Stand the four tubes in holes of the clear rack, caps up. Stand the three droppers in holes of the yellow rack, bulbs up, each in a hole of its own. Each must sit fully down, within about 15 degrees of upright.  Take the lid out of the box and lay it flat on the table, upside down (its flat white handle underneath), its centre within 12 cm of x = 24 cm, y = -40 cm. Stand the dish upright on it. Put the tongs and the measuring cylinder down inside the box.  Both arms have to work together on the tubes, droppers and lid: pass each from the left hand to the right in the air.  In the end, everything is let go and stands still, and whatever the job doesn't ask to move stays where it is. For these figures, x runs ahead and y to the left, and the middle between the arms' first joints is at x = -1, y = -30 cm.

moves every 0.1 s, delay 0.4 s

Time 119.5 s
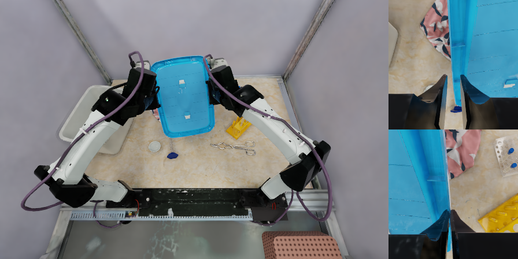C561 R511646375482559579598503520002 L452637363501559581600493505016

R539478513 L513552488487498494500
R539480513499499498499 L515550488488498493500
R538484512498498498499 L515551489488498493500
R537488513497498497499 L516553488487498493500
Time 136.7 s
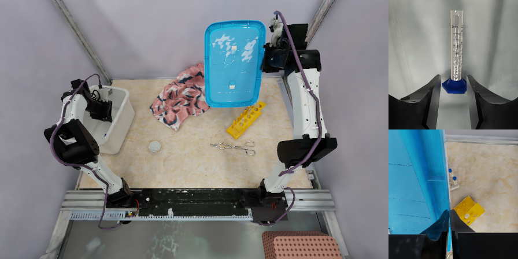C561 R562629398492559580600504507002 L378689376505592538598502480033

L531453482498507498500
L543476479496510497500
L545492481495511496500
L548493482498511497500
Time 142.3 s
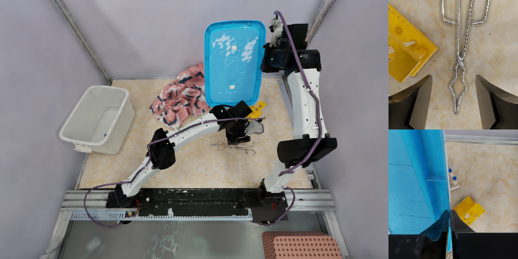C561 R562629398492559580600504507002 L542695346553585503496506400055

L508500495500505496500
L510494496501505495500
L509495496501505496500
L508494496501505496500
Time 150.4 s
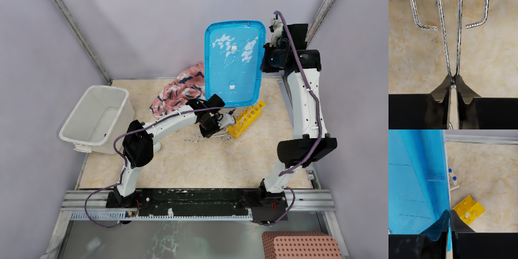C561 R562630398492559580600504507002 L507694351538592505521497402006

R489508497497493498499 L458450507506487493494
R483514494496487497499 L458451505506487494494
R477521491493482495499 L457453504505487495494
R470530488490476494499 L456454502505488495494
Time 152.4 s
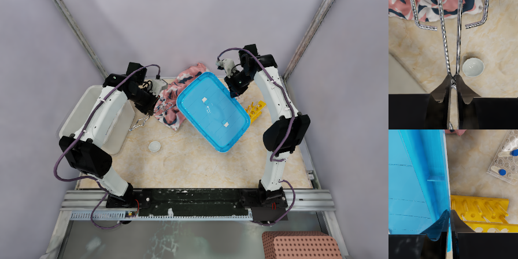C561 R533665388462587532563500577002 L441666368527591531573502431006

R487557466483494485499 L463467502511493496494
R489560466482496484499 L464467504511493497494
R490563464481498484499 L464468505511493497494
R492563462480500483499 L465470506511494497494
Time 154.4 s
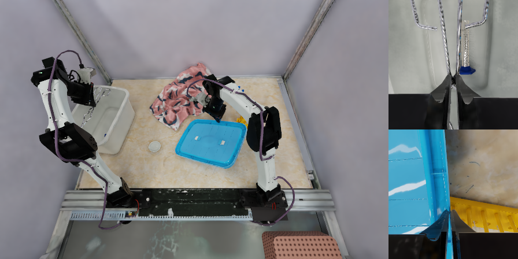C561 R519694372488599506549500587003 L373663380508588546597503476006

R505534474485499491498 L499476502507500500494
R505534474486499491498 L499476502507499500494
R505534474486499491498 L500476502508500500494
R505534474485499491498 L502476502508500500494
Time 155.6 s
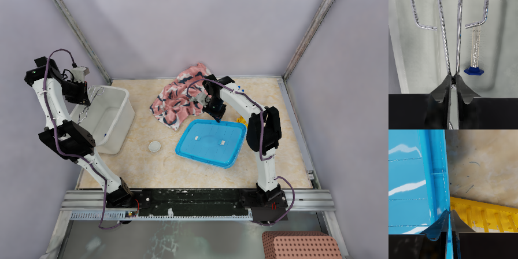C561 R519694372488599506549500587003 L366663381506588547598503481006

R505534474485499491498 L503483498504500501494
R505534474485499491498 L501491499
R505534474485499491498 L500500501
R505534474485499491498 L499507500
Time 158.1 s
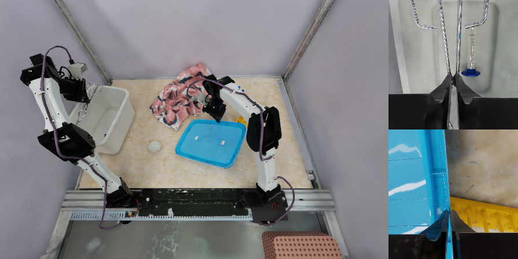C561 R519694372488599506549500587003 L368657381508585552598503479006

R500502499 L501495499
R500502499 L501496499
R500502499
R500502499
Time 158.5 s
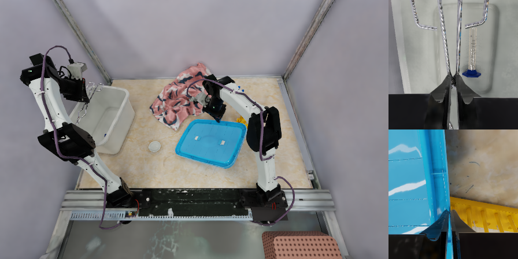C561 R519694372488599506549500587003 L368657382508585553598504479006

R500502499 L500502501
R500502499 L500502500
R499501499 L500502501
R499499499499500498498 L500502501
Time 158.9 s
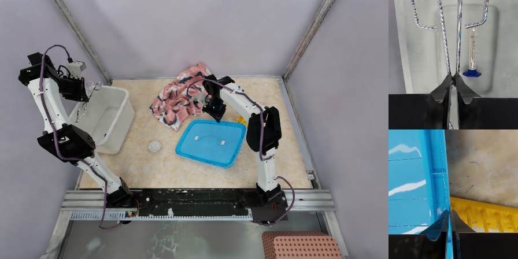C561 R519694372488599506549500587003 L368655381507584554598505480006

R497496500498500497498 L500502500
R496493500497500495498
R494494495496499494499
R495496485493498492499 L500502500
R495500474491497491499
R492500469491496491499
R491501467491496492499
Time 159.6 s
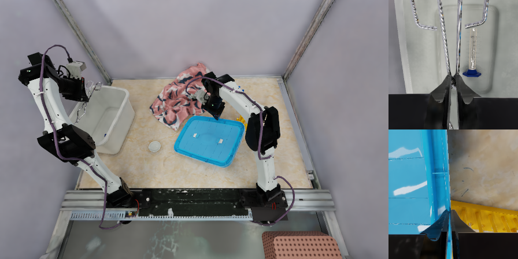C561 R517691376486599510549498587002 L368655381507584554598505480006

R489502466492496493499
R489503467493495494499
R489505467493495496499
R490508469494495498499
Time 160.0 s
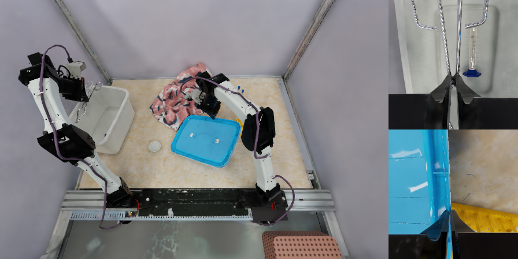C561 R512690374488599510547496588002 L368655381507584554598505480006

R492509472496495500499
R493505475497495501499
R495499479499495502499
R495495482500496502499
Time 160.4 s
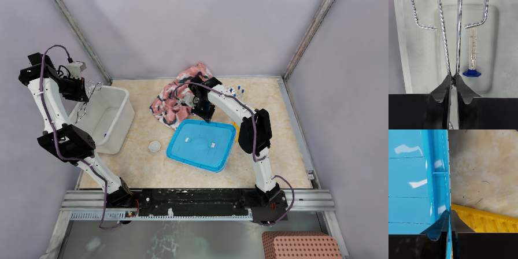C561 R505691369488599508544498590002 L368655381507584554598505480006

R497495483500496502499
R497495483500496502499
R497495484499496501499
R498495484499497501499
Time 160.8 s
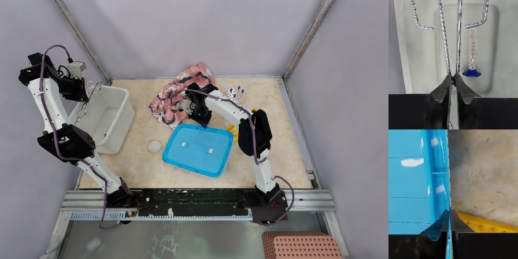C561 R502696365485599507541500591002 L368655381507584554598505480006

R498494484498497501499
R501494484498497500499
R503492485498497499499
R504491486498498499499
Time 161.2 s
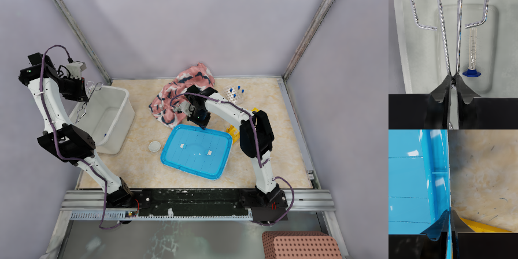C561 R499697364482598509539499592002 L368655381507584554598505480006

R505491486498498498499
R506491486497498498499
R506491486497498498499
R506491487497498498499
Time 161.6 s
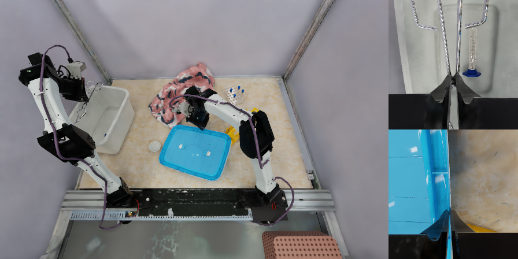C561 R498698363480598509539499592002 L368655381507584554598505480006

R506492489498499498499
R506494492
R504498496
R503502498
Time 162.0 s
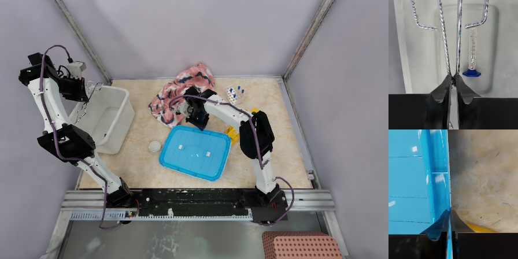C561 R498697362480598509538500593002 L368655381507584554598505480006

R501503500
R500503501
R500503502
R500503502
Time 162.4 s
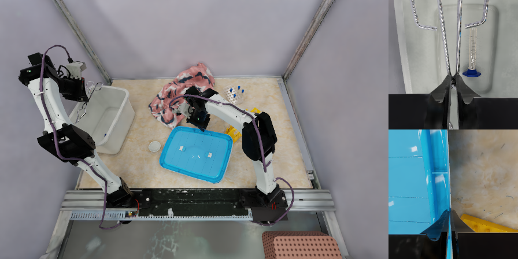C561 R499695360481598507537500593002 L368655381507584554598505480006

R500503502
R500503502
R500503502
R500503501
R500503501
R503503503500502500499 L499508501
R506503505500504500499 L499515501499500499494
R511502506500508500499 L500528502
R513502506500511500499 L501532503500500500494
R514500507501512501499 L501529505
R514497507501513501499 L499523507504501503494
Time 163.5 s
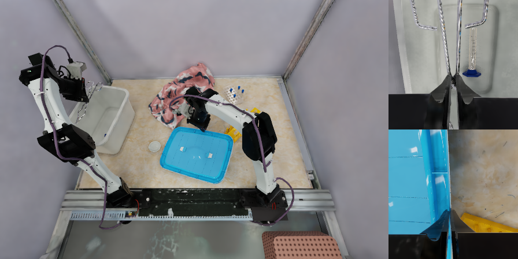C561 R499695359482598507537501593002 L368657381508585553598504479006

R513494507502514502499 L496517509507500505494
R514492508503515502499 L495517508507500505494
R515493509504515502499 L496521507506500505494
R514493509505515503499 L496523508506500505494
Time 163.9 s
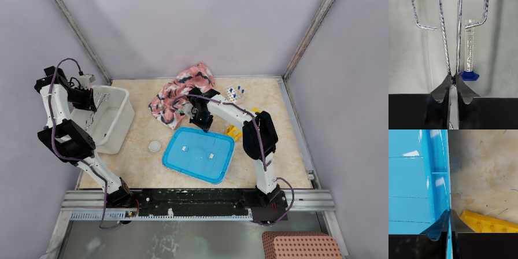C561 R503698359484599506542502591002 L369673380512588545598497480006

R513493509505514503499 L495524509506500505494
R509497508505512505499 L495525510505500505494
R506501509506510507499 L495527511505500505494
R503504509506508509499 L495529511504500504494
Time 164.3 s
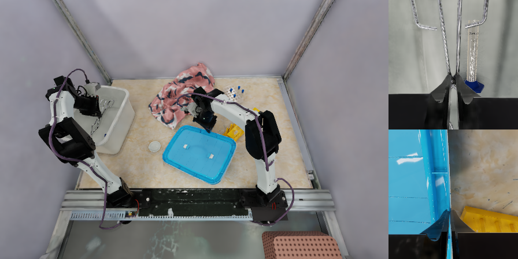C561 R507699360484599506553504585002 L369687380512589544598497480006

R500509509508506512499 L496535509502500503494
R497512511509505516499 L497539508
R496515512510504517499 L499534506
R493515514510504518499 L500526504
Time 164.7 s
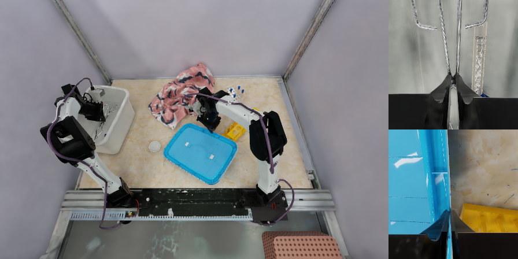C561 R511700360482598508560505580002 L368697380511588546598498480006

R492514515509503515499 L500514505502500502494
R491513514508502513499 L499507506503500503494
R491509512506501509499 L500503506
R492507510505501507499 L501503504
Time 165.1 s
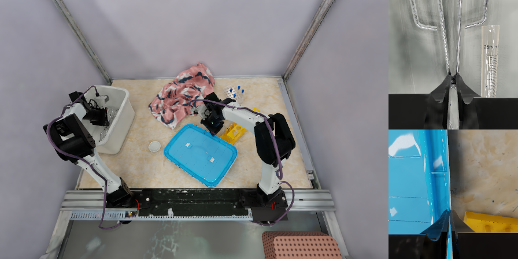C561 R512706359472595513562508578002 L368709380511589545598498480006

R493504508503501505499 L501501503
R493504508503501505499 L501501503
R493504508503501505499 L502501503500500501522
R493504508503501505499 L502501503500500501522
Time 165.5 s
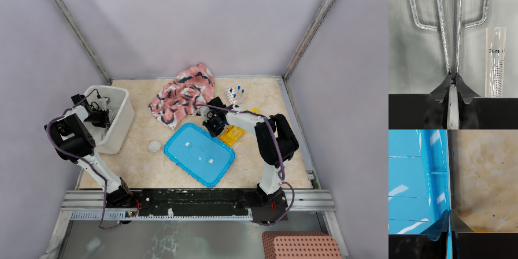C561 R512711360465592518563509577002 L368712380510588547598500480006

R493504508502501505499 L502501502500500500520
R493504508502501505499 L502501500
R493504508502501505499 L501502498
R493504508502501504499 L501502498
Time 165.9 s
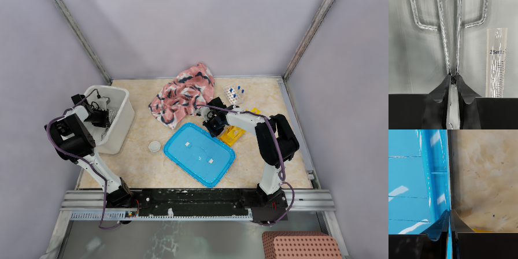C561 R512711360464592518563509577002 L367712381509588547598501480016

R494504507502500503499 L501502498
R495504505 L501501498
R497504502 L501501498
R499504499 L501498498
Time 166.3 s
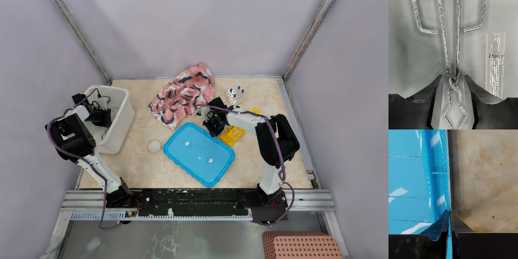C561 R512711361463591519563510577002 L368712382509587548598502479027

R500504498 L500495498
R501504498498500499514 L500482499
R501504498498500499514 L500468500
R501504497498500499513 L498453502502500501500
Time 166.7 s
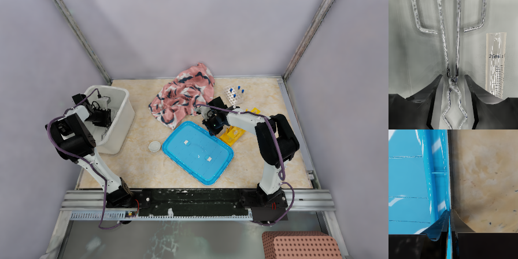C561 R510711363460589522563509577002 L368712382509587548598501480027

R503503495497500498500 L495440504504500503500
R503503495498500497500 L495433502505500503500
R502499494498499497500 L496427500506500503500
R501496494498499497500 L497426499506500503500
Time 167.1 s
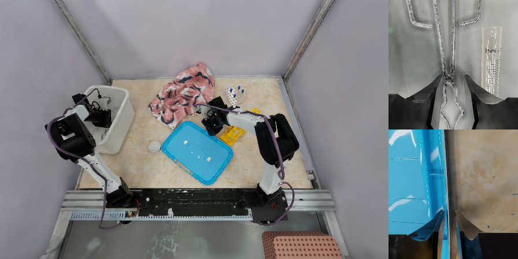C561 R510711364459588523563510577014 L369711380510589545598499480027

R500492494498499497500 L498428497506500503500
R500491494498499497500 L500443496505500502500
R499479496498500497500 L500435495505500502500
R499466498498502497500 L500424494505500502500
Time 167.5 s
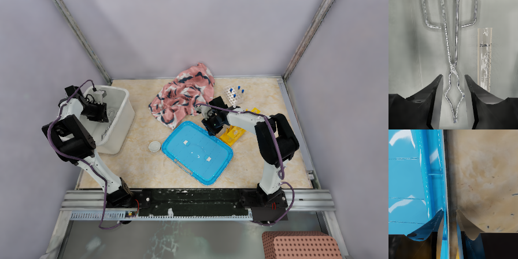C561 R510712364459588523563510577015 L368700381510589546598500480027

R499451502499508498500 L503411496506501503500
R499455505501508498500 L504430495506501503500
R502450506501513498500 L511440489503502501500
R506445505501518497540 L523462480499506500500
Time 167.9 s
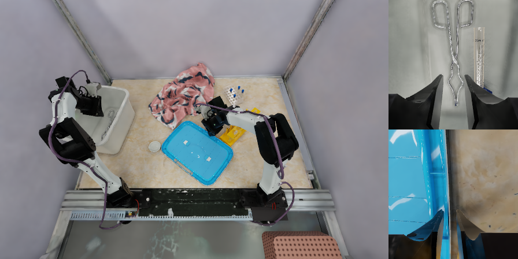C561 R510712363459589521563511577015 L368686382508588548598501480027

R507435508502523496540 L534462478500510501500
R506439509504521497534 L533472482501510502500
R508441506504521497508 L539478479501512503500
R510444503503521497500 L540483476502513504500
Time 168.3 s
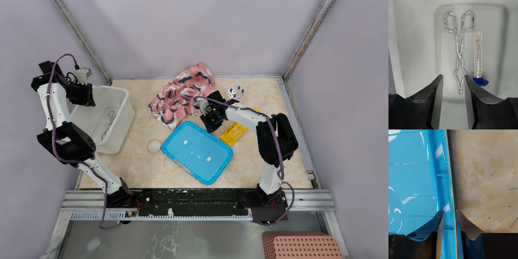C561 R508704364461590520568513572020 L367664383505585553598506480027

R511442503503521496500 L542488474502514505500
R514442507504522497500 L543489475503515506500
R519448507504523497500 L542488478504516506500
R525457505502523496500 L539489481505515506500
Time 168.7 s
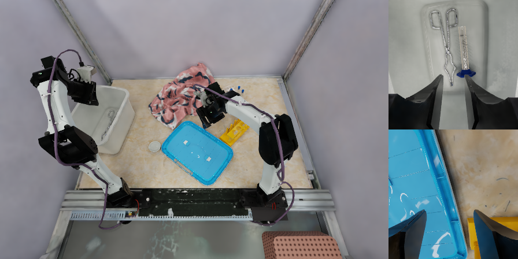C561 R507694368466590525579513560059 L376659380509586551596505474027

R532465506501524495500 L538489483506515506500
R537468509502524495500 L538491483506515506500
R540473512502524495500 L538491483506515506500
R542477512502524495500 L539491483506515506540
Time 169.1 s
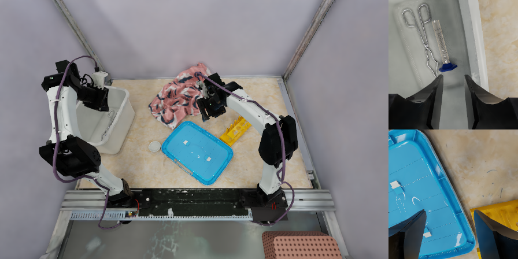C561 R508683371472591531589512544060 L392660371515587546591505459027

R540478512502523495500 L539492483505514506540
R539479512503523495500 L538492483505514506540
R540479512503523494500 L537496483505513505521
R541479512502524494500 L536500483505513505516
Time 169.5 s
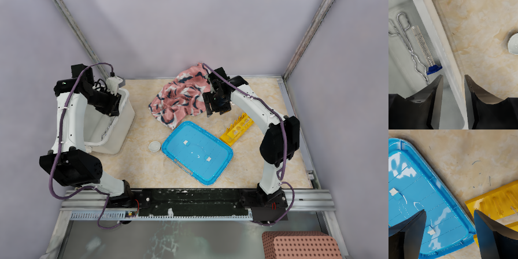C561 R515678374480592535596511525060 L405660365520588544584508446032

R539478512503522494500 L532502484505511504507
R540478512503523494500 L528511488505511504500
R541479510502523494500 L524519491505511503500
R540479509502522494500 L520523493505511503500
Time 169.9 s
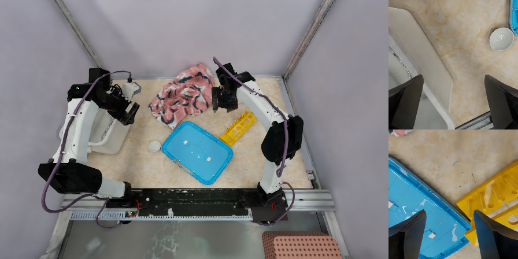C561 R524677377489592537599510506060 L419660359523589540573512433082

R540479509502522494500 L520526496506511503500
R540480507502522494500 L520526499507512502500
R540479507502522494500 L520527500508513502500
R542480506502523493500 L519529502508513502500
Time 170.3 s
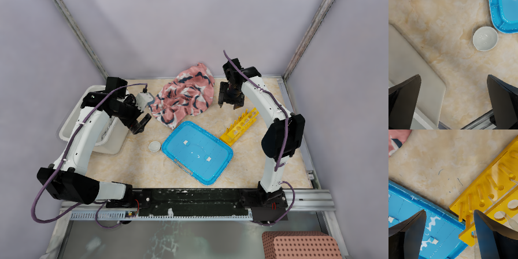C561 R531675381496593537599509489060 L428665354524590536564513424085

R544480506501523493500 L518529503509513502500
R542481503501521493500 L516525505509512501500
R546485499501521493500 L512523508509509500500
R551489495501521493500 L508521511509507499500
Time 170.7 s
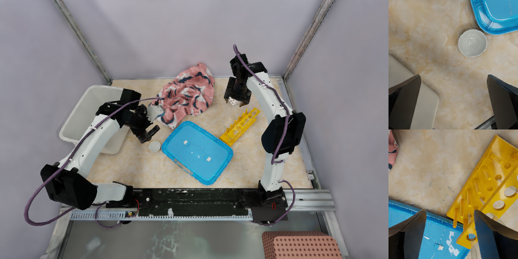C561 R540674386505593537595507468060 L435679349526592530554512417085

R555492492501521493500 L505514511509505499500
R555495490500519493500 L504507510508504499500
R545494488501515493500 L504500511507503499500
R536490491502512493500 L503496510506503499500
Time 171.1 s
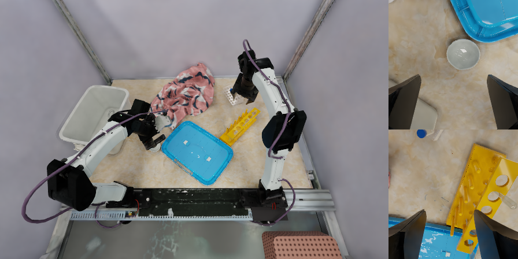C561 R550673390513593534587506451060 L439691347527592528545513412085

R530488493504510494500 L501497507505502500500
R528484495505509494500 L501497505504502500500
R526485494504508494500 L500498504504502500500
R524481494504507494500 L501498504503502500500
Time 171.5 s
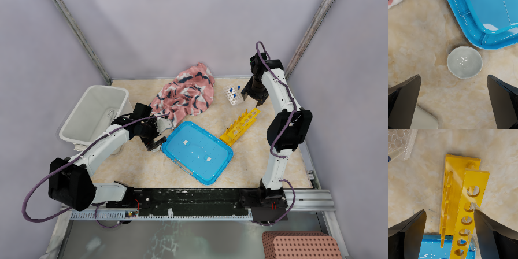C561 R563678388519594527578502437060 L440694348528591530544516412085

R520482495504505495500 L500498503503502500500
R517484494503504495500 L500497503503502500500
R516487494503504496500 L500497502
R515489494502504496500 L500497500
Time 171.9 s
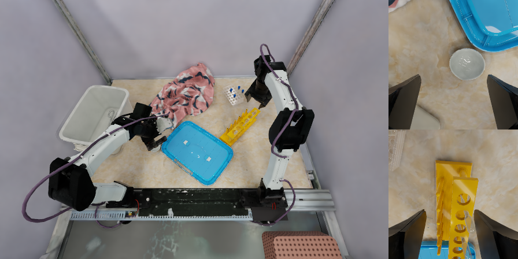C561 R567681388521595525574501433060 L440694349528591532544517412085

R514489494502503496500 L500497500
R512486495502502497500 L500498500
R510486495502502497500
R509486495502502497500
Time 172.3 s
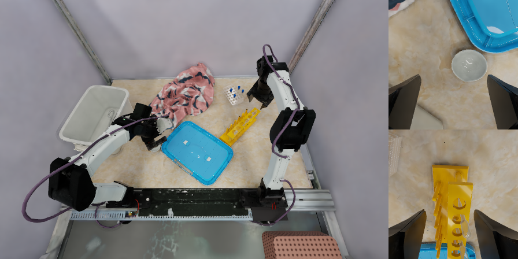C561 R570682388521595524572501431060 L440694350528590533542519411085

R508486495502501496500
R507486495502501496500
R507486495502501496500
R507486495502501496500
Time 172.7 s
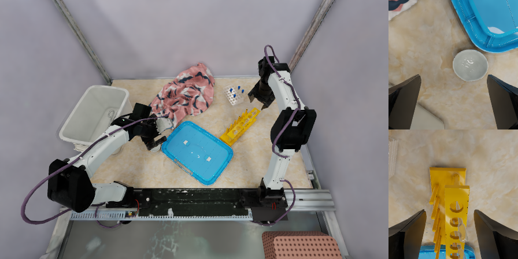C561 R571682388522595524571501430060 L440693350529590534542520411085

R507486495502501497500
R507487495502501497500
R505488495
R504492495
R501498496
R500504497
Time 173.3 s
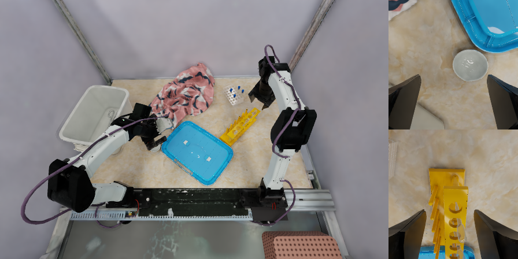C561 R572682388523594524571501430060 L440693350529590534542520411085

R499506498
R499505500
R499503501
R499503502
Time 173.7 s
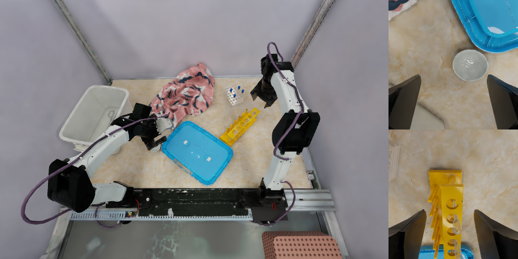C561 R573677387525593527570502429060 L440693350529590534542520411085

R499502502
R499502502
R499502502
R499502502
R499502502
R499502502
R499502502
R499502502
R499501502
hold
R500498501
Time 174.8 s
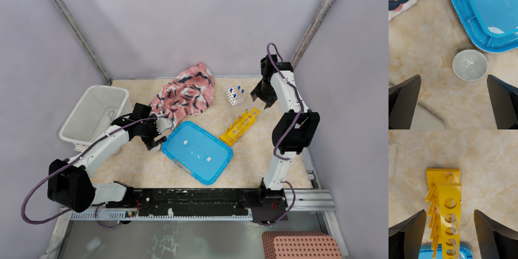C561 R573678386525593525570500429060 L440693350529590534542520411085

R500497501
R500498501
R500498501
hold
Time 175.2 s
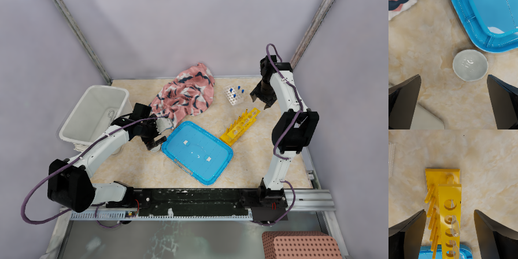C561 R573679386525594525570500429060 L440693350529590534542520411085

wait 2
R499504500500500501493 L499505498497500501500
R499509500499500502493 L499510497496500502500
R498523500498500504495 L496523494490499504500
R498536499496500506500 L494534491486499505500
R497547499495500507500 L493541489483499507500
R496550499494499507500 L492543487482499507500
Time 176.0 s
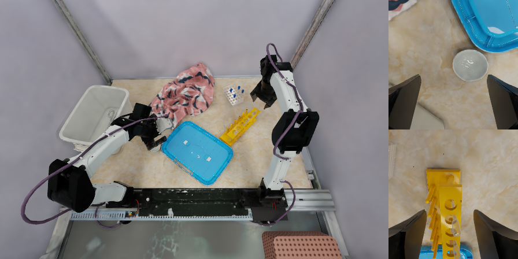C561 R573679387525594525570500429057 L440694350529590533542520411085

R496543502495499506500 L493534488485499506500
R496535502496499504500 L493526490488499504500
R497523502497499503500 L494516492492499503500
R498516499 L495511494494499502500
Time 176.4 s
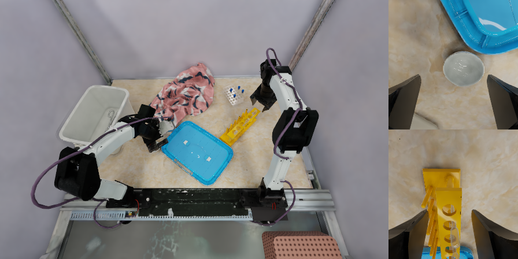C561 R573686386521595521570500428054 L439703348524595521541510409085

R498512498 L496507495496499502500
R499510498 L496506496497499501500
R499510498499499501460 L496504496497499501460
R499510497499499501460 L496503497498499501460
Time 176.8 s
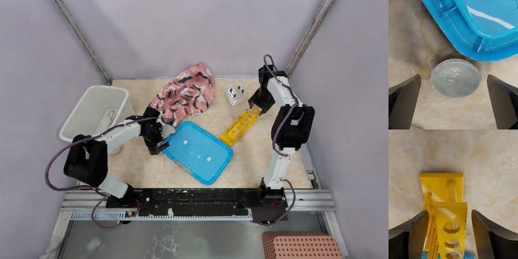C561 R572694387518597518570500428054 L438711345520597511541502409085

R499509497498499501460 L496502498498499501460
R500507497498499501464 L496502498498499501460
R500507497498499501463 L497502498498499501460
R500507497498499500463 L498502497498499501460
